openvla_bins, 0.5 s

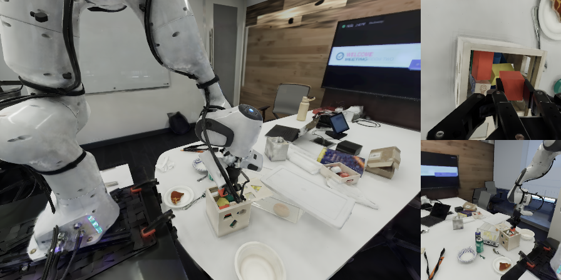R 51 189 652, -16 77 61, -46 -61 65, 29. Camera 649, 0 -90 -44

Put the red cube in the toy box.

120 122 141 130 137 136 0
